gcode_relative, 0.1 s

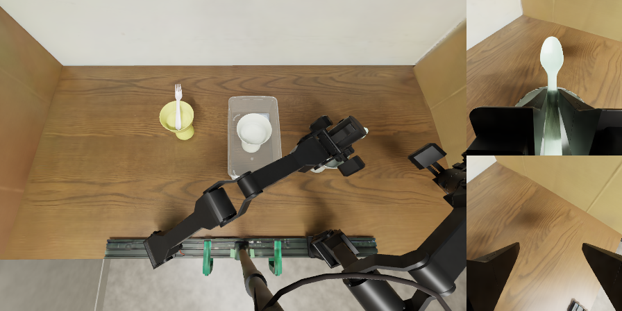R 189 -518 245, 35 -50 -79, -82 -58 1, 84. L 316 -323 159, 36 -69 -63, -88 -47 1, 11. Camera 62 31 788, 32 -1 -95, 0 -100 0

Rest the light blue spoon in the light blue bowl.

T1 G91 G1 X0.0 Y0.0 Z0.0 A0.0 B0.0 C0.0 S85.6
T2 G91 G1 X-0.7 Y1.0 Z-7.0 A0.0 B0.0 C0.0 S0.0
